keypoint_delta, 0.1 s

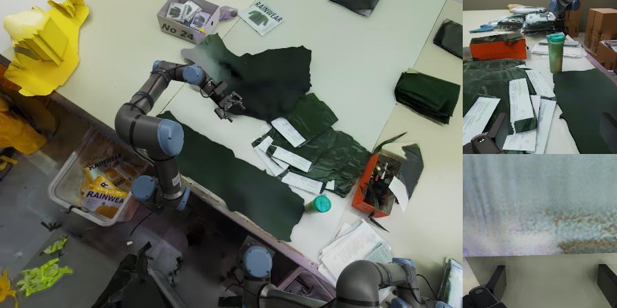R 781 1333 -257, 0 100 0, 81 0 59, 88. L 37 1069 581, 71 31 -63, -66 0 -75, 88. Camera 1334, 0 94 33, 100 0 0

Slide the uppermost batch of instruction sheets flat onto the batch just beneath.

R496500505500500499500500499 L500500500503500504497500497
